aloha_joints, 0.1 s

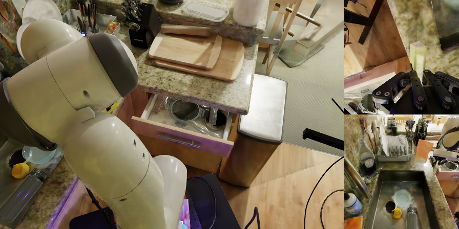R joints 55 16 -48 -131 20 141 49, 526 63 216, 1 0 -100, 84 55 0, 11. Camera -162 22 1003, 57 -21 -80, -33 -94 1
[0.955, 0.283, -0.830, -2.283, 0.341, 2.456, 0.851, 0.12]

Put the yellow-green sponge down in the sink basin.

[1.012, 0.274, -0.808, -2.261, 0.305, 2.429, 0.900, 0.00]
